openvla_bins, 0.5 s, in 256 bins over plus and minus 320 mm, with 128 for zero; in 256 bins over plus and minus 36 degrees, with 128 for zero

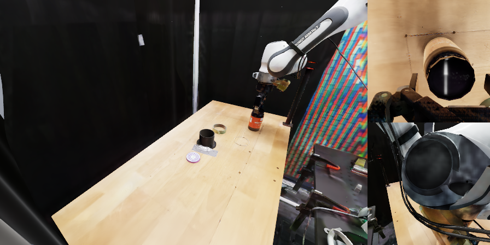R 425 -69 853, 0 87 50, -63 39 -67, 87. Camera 498, 0 -86 -50

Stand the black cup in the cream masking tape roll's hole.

128 128 128 128 128 128 255
